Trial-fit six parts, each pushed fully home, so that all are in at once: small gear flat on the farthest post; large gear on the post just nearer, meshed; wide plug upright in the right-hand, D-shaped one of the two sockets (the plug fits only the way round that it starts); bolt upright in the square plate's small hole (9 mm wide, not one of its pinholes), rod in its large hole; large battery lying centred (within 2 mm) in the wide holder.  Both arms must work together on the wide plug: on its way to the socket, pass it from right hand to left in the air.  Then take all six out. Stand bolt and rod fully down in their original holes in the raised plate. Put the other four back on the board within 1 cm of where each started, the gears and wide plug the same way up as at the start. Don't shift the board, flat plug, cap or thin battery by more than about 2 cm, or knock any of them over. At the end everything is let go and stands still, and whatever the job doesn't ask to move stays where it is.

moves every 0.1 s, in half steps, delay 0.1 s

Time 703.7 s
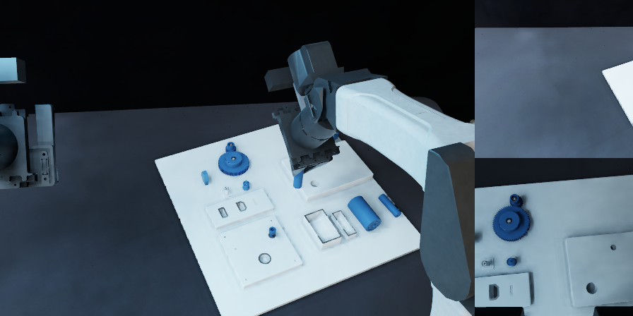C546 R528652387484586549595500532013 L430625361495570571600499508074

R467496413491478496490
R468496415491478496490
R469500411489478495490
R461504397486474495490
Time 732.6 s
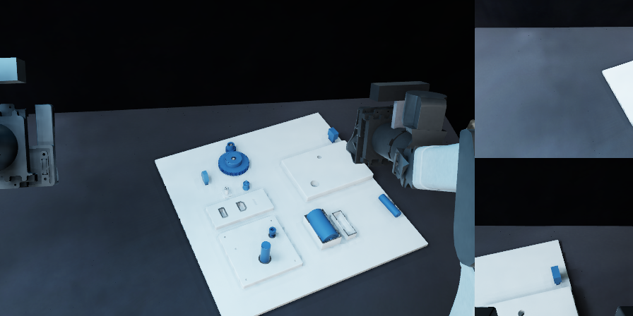C546 R559660412472543586596512525031 L430625361495570571600499508074

R501498527524474490500
R503492521521480490500
R505492518517484492500
R505496518516484494500
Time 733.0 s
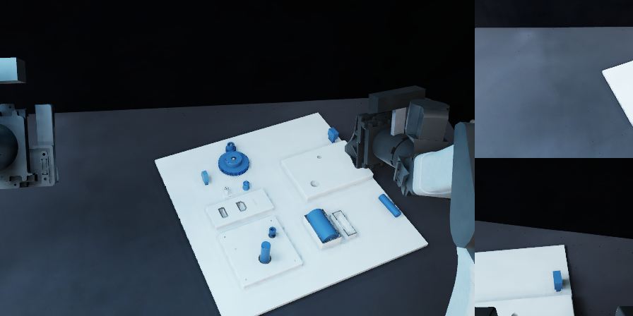C546 R559663415465537586593506536031 L430625361495570571600499508074

R508502517513486495500
R510506517513486495500
R509500516512488493500
R507490514511490495500
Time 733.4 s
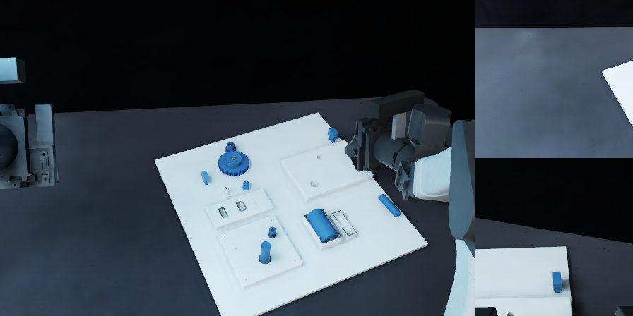C546 R560665416461534585591503540031 L430625361495570571600499508074

R505484513511492495500
R504482512509494497500
R505484513508496496500
R507486512507496497500
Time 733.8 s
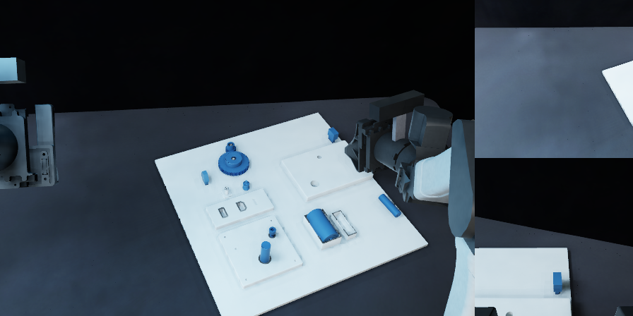C546 R559665417459533585591502542031 L430625361495570571600499508074

R505488511506498499500
R505488511
R503490507
R499494504
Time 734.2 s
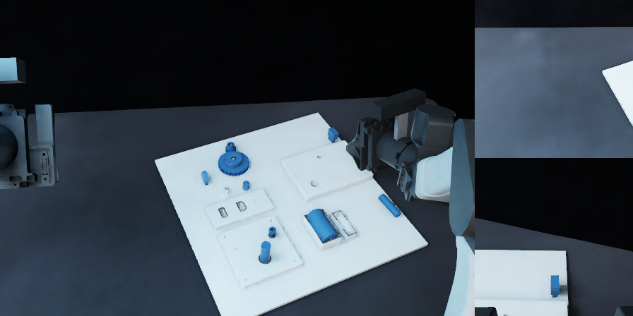C546 R560664418459531586590500543031 L430625361495570571600499508074

hold
hold
hold
R493502514503500502500
R485502529509500504500
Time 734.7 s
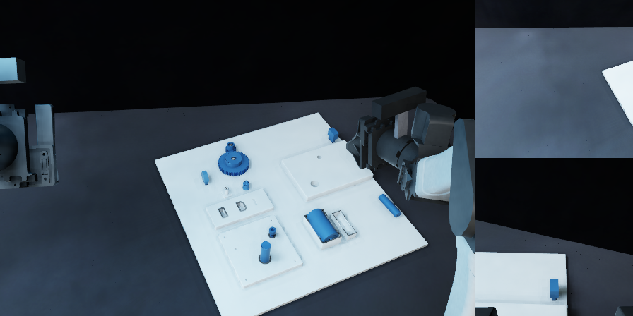C546 R560664418459530586590500544031 L430625361495570571600499508074

R474502545516500508500
R466502550519500511500
R465494541517500511500
R466494535512500511500
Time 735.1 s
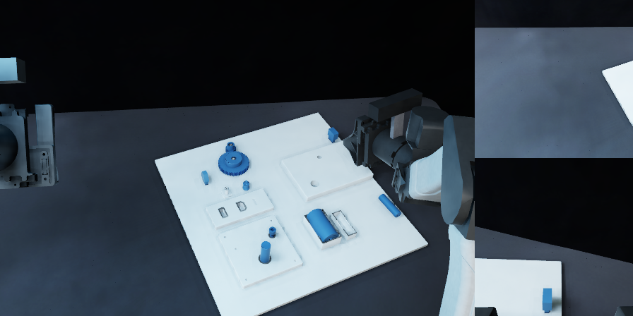C546 R559667424458524587590498544031 L430625361495570571600499508074

R474494531509502508500
R480500530507502507500
R478508521503502507500
R479510513501502506500
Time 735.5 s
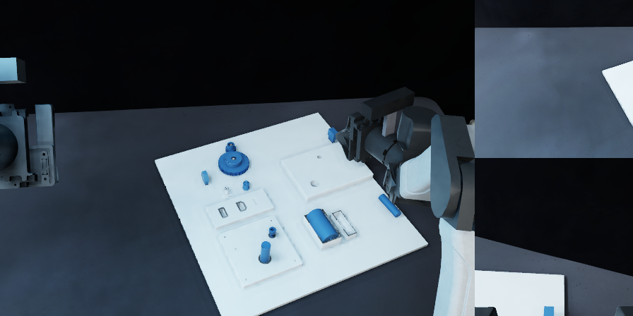C546 R557667429456518588589498545031 L430625361495570571600499508074

R480510511499502504500
R482510512499504504500
R484512513499504504500
R484514513497504505500
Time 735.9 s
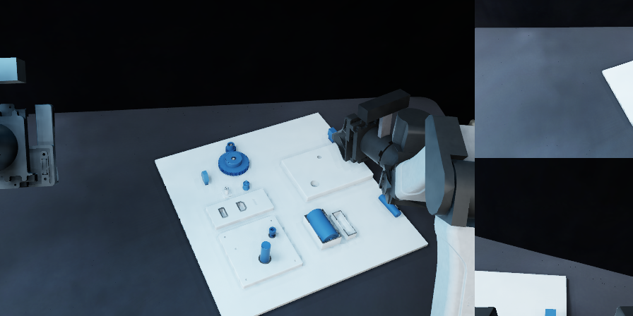C546 R555669431456517588589497545031 L430625361495570571600499508074

R484510509497504505500
R487506505497504505500
R487502501497504505500
R487502501497504505500
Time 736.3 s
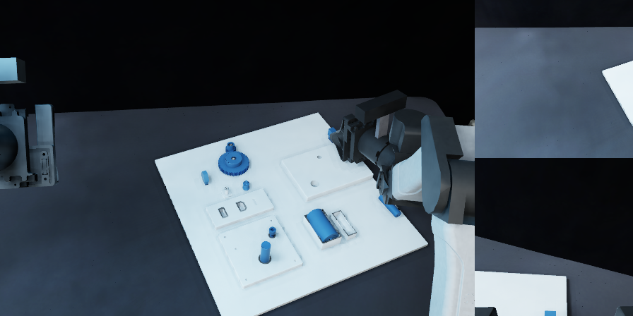C546 R555670432456517588589497545031 L430625361495570571600499508074

R487502501497504505500
R487504501497504505500
R490504500
R496504499
hold
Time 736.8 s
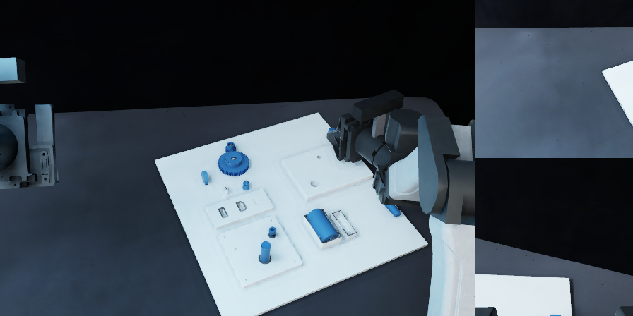C546 R553670432456517588590499544031 L430625361495570571600499508074

R503504499
hold
hold
hold
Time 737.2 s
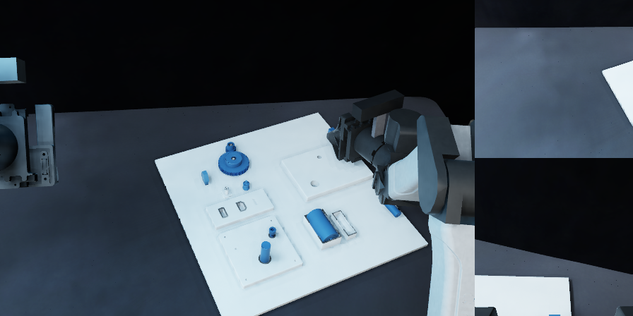C546 R553670432457517589590500544031 L430625361495570571600499508074

hold
hold
R501500498500500500468
R501500498500500500468
R501500498500500500481
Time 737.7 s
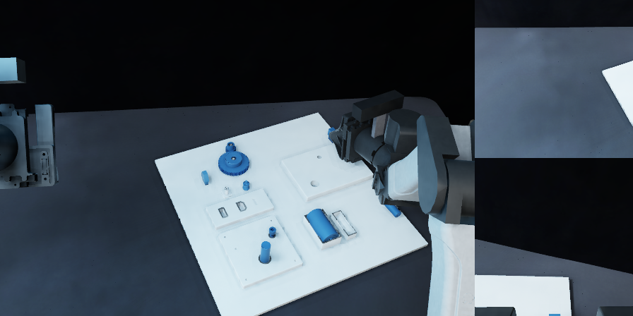C546 R553670432457517589590500544014 L430625361495570571600499508074

R501502498500500500491
R501500498500500500491
R501500498500500500491
R500494500
R500486500
R500476500
R500466500
R499438497
R498410496
R478402475503506499491
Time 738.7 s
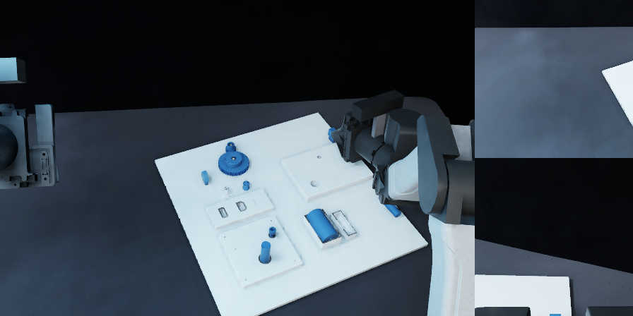C546 R553670432457518589590500544009 L430625361495570571600499508074

R458402459507510500491
R443426445506512502491
R433458438503514502491 L511504502
R441470438505518503491 L522506507497500501500
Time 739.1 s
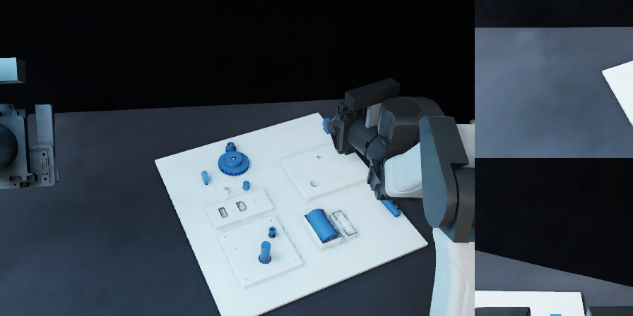C546 R546660426460517590591499541009 L430625361495570571600499508074

R447466440509522504491 L529510510
R466454460514520505491 L525510510
R467442463519520503491 L529516515494496501494
R466440460521522505491 L537520520493494500494
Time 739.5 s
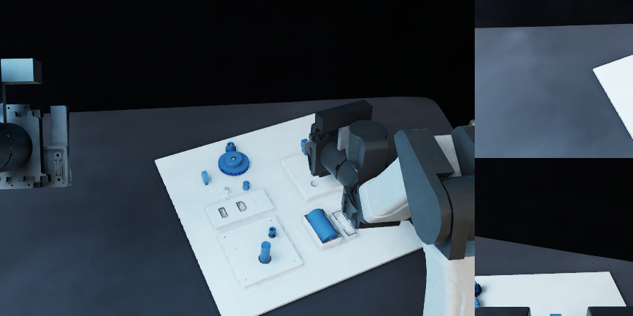C546 R536663416465520592593500536009 L435626361498571571600499505072

R456444448518524505491 L551524525493496500500
R460446459517518504491 L539514524496494499500
R464448461518520505491 L544506528497492501495
R469448457517524507491 L552504533497492501495
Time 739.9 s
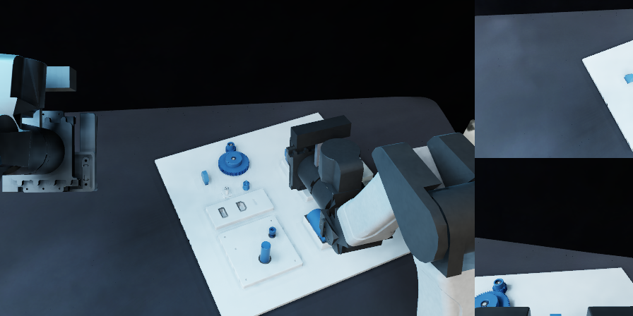C546 R527662407471516594595499530009 L443631363499575566600498503066

R462454445517526507491 L569508537496494499500
R464454456514520507491 L551512528494492501500
R468452459516520508491 L550516526494490501495
R472454456516524508491 L552516526494490501495
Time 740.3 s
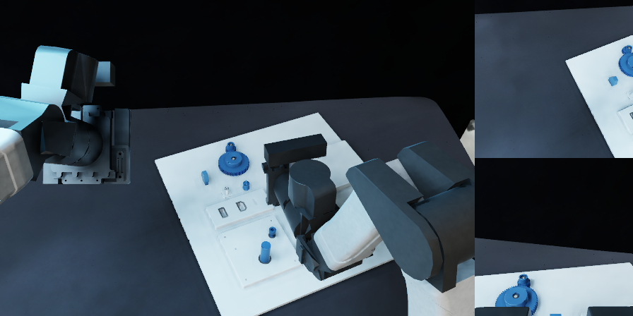C546 R518662399477513596597498524009 L453633367500577564600498502062

R467456446516526508491 L569518530492492502500
R470458455514520507491 L553516522492494502500
R479458464513520509491 L551518520492492502495
R488462468512522508491 L553520519491492503495
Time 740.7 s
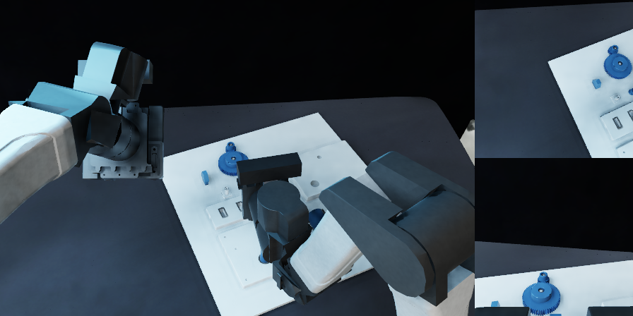C546 R509660391483509598598497518009 L464636372501579562600498502056

R483468462510522507491 L568522524491494503500
R485474465508516506491 L555522518492496502500
R494478474507514504491 L553524514491494503495
R502484482507514504491 L554522517489492502495
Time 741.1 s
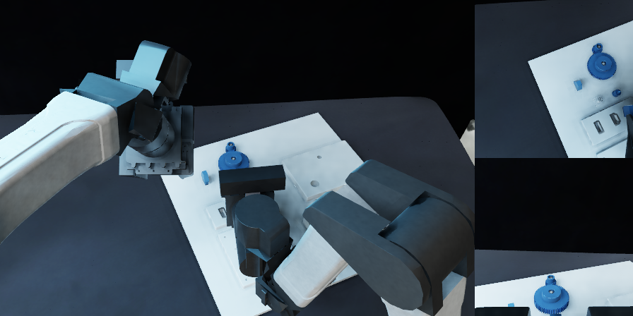C546 R505658386489505599599498511009 L475640375501581559600498501051

R499488480505512503491 L569522527491492503500
R495490482503508502491 L558522518492496502500
R499496487 L556524514491496503500
R506498495 L556522514489494505500
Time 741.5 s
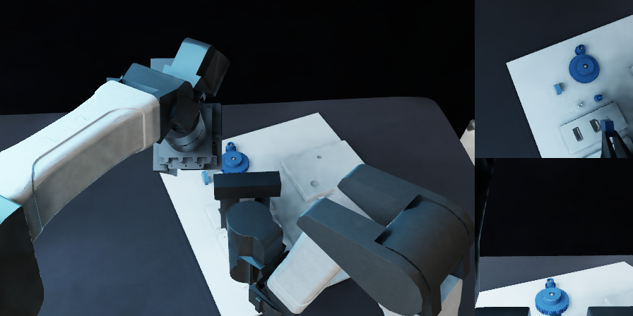C546 R504656384493502600600500507009 L485642379502583556600497501049

R505498496 L564518524492494504500
R502498497 L553520514495494504500
L541520504494494505500
L528516505494494505500
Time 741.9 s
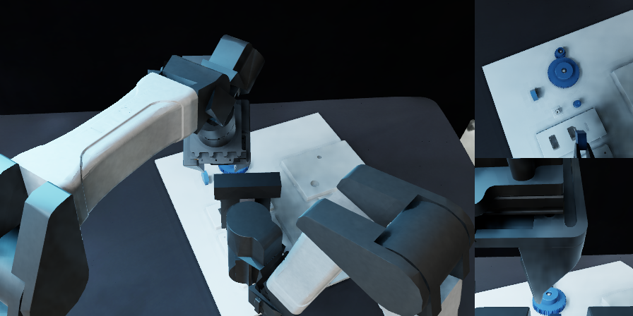C546 R504656384495502600600500505009 L496644383502584554600497501049

L529512510496494507500
L528514509497494505500
L522516503496496507500
L513518499496496507500
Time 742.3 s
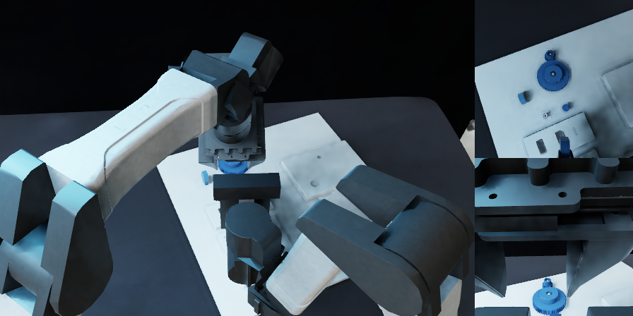C546 R504656384496502600600500504009 L501644385502584554600496502049

L510516500496496507500
L509514501496496507500
L514514505497496505500
L515516503497496505500
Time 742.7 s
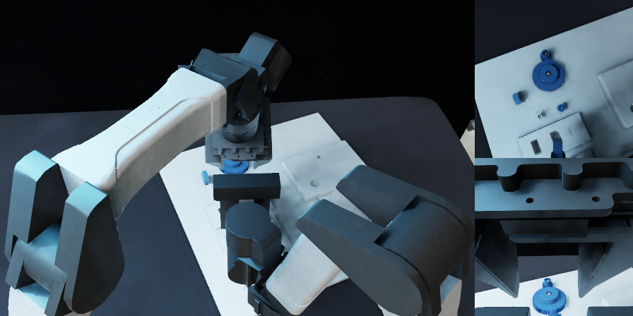C546 R504656384496502600600500504009 L503644386501584554600497502049

L513518499496496507500
L507516497496496507500
L502516497496498507500
L498514496496498507500
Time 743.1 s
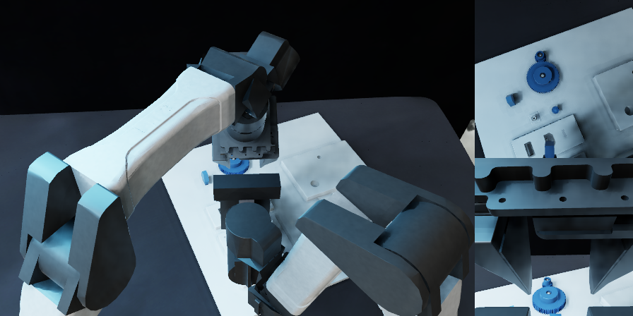C546 R504656384496502600600500504009 L505645386501584553600497503049

L498514499498496506500
L498514499498498506500
L498514499498498506500
L501514498
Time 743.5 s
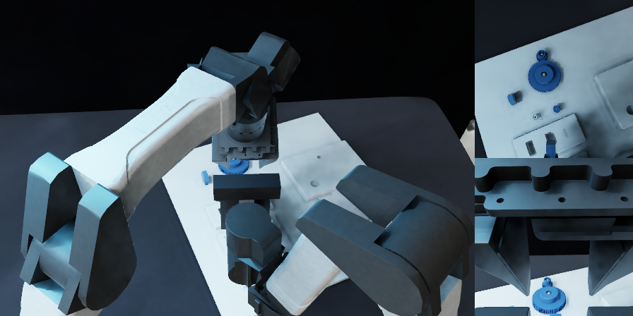C546 R504656384496502600600500504009 L505645386500585553600498503049

L501510498
hold
hold
L499494502
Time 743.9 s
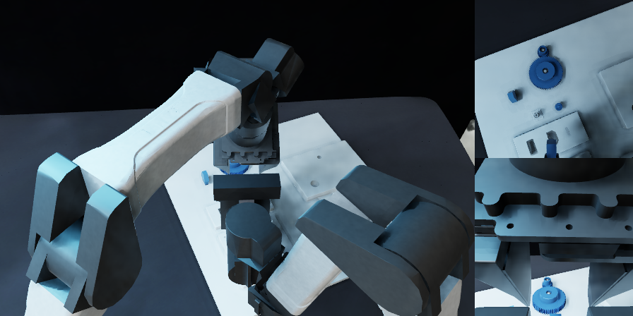C546 R504656384496502600600500504009 L505647385498585552600500503049

L501496503
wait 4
L498508511
L497516519501500498500
L495528528
L498534535502500497500
L500534536
L498532532
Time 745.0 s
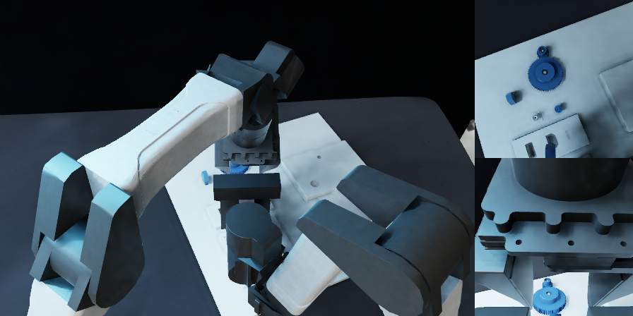C546 R504656384496502600600500504009 L505649387497585552600500504049

L500530524
L502532518
L502536511
L500538507
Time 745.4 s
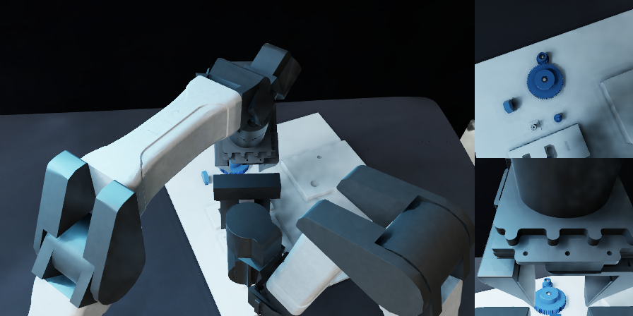C546 R504656384496502600600500504009 L505652390498585553600499505049

L500536507
L501536506
L501528506
L500518507
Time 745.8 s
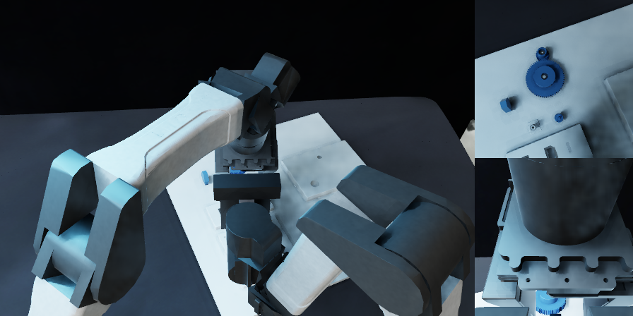C546 R504656384496502600600500504009 L505656390497585553600500505049

L502512508
L501512506
L499512504
L499512504
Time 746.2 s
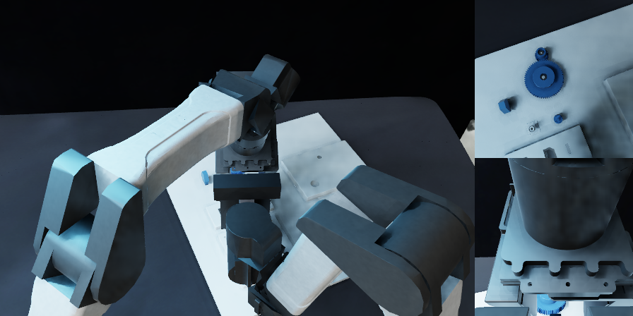C546 R504656384496502600600500504009 L506656390498585553600499505049

L499510502
L499504504
hold
L499496502
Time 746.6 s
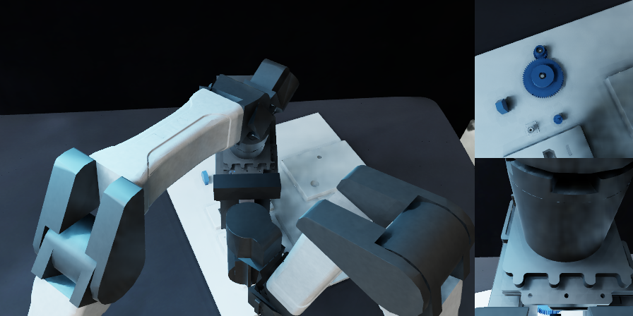C546 R504656384496502600600500504009 L506658390498585553600499504049

hold
hold
L499496497
L501494498
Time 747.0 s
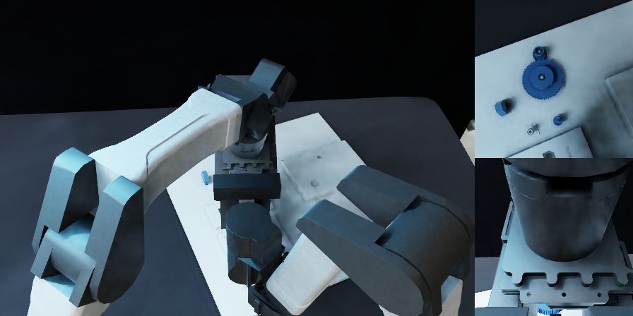C546 R504656384496502600600500504009 L506658391499585553600499504049

L501494498
L501494498
L501496498
L501496498501500498460
L500494500501500498460
L501496498501500498466
L503494499501500498488
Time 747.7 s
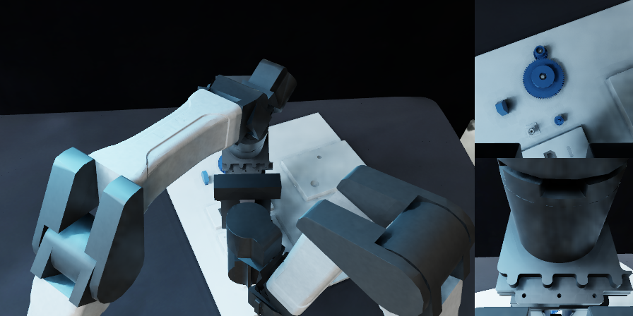C546 R505656384497502600600499503009 L505659390499585552600499504011

R496500499 L503492499501500498492
R496500499 L503492499501500498492
L502492501501500498492
L502494501
L502494501
L503494499
L502494501
L502494501
L502494501
L502494501
L502494501
L502494501
L502494501
L502494501
L502494501
L502494501
R500500500500500500514 L501494503
R500500500500500500513 L501494503
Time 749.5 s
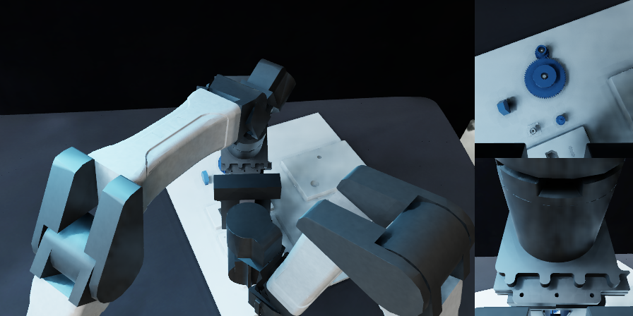C546 R505656384496502600600499504009 L505659390498585552600499504009

R500500500500500500513 L501494503
R509500501 L501496503
R511500483500506500500 L501496503
R512500467 L501496503
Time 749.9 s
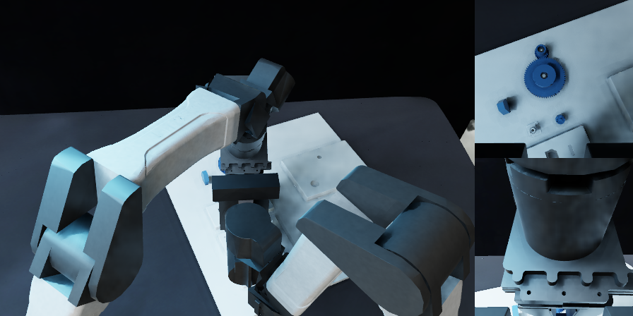C546 R504656383494502600600499506022 L505658390499586552600499504009

R516502441496502499500 L501496503
R520498424494500501500 L501498503
R525494442 L501500503
R537504445487498501500 L498508503499490497492
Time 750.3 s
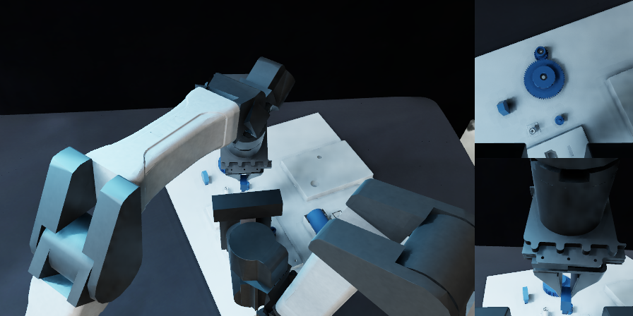C546 R503656373488504599599499512022 L505658391500585553600498504009

R548520443476490496500 L495514504499482494492
R545528451476492493500 L496514502499482494492
R538532451472484491500 L496522502499474494492
R534546450467482488500 L492528502497470493492
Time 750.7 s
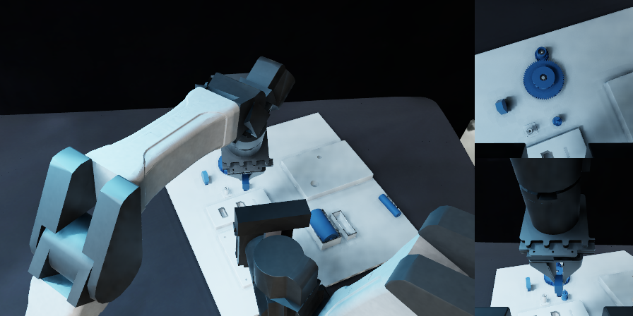C546 R508652365481507598598502519022 L506658391500585553599495509009

R536554454468484486500 L489530502495472497492
R535552463471488485500 L487538501495466497492
R532556466471488485500 L482546502493460496492
R531554475476494486500 L480560501491462499492
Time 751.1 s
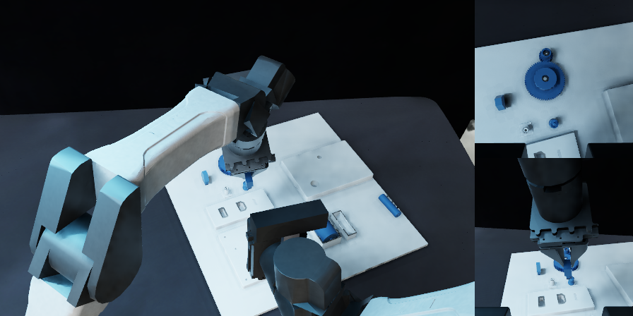C546 R510653358471516594596503529022 L507657392499584554597488521009

R527546485482500488500 L477568499490468500492
R519540494485504490500 L476576496488474504492
R521538497488506489500 L475582495486478507492
R520532499490506490500 L473584494486484510492
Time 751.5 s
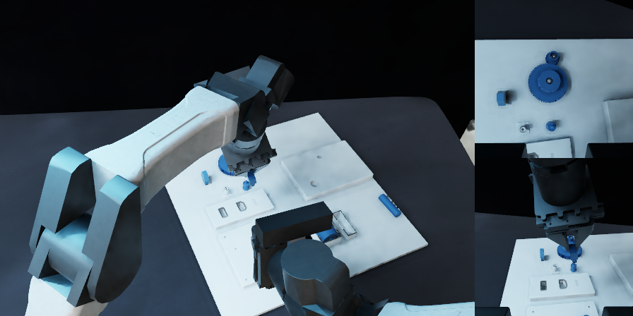C546 R512655356467521592594502533022 L507657392497584555593482532009

R522528500491506492500 L474590492485488512492
R519526501492506494500 L474596492485490514492
R514520500493506496500 L475600490485492514492
R507512500 L475598490485492514492
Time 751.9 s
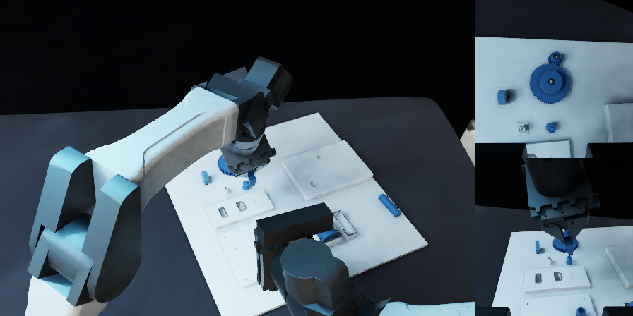C546 R514658356469525592595501532022 L507658393497584555591480536009

R502506501 L475594490485494514492
R502502501 L475586490485494514492
L475584490485494514492
R501496503 L475584490485494514492
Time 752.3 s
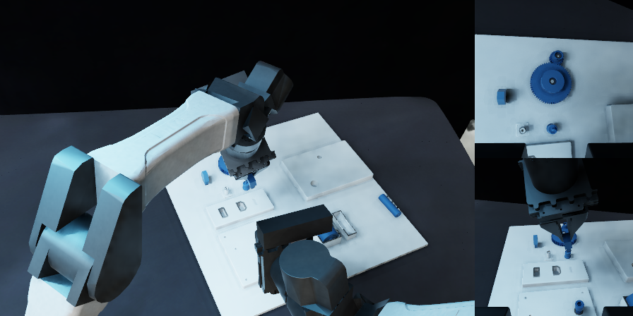C546 R514659355470527591595500531022 L507659393497584555591480536009

R501496503 L473584489485494514492
R501496503 L476578489485494514492
R501494503 L482558490488496511492
R501494503 L491528496494498505492
